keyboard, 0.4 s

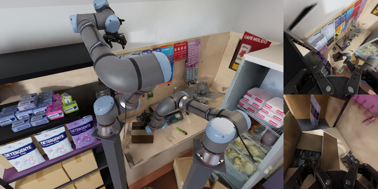R 7 1223 1122, -58 77 27, 0 -33 94, 88. L -165 342 997, 14 89 43, 96 -2 -28, 88. Camera 748, 0 60 80, 100 0 0

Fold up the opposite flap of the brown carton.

R> d17 r7 w13 k4 j2
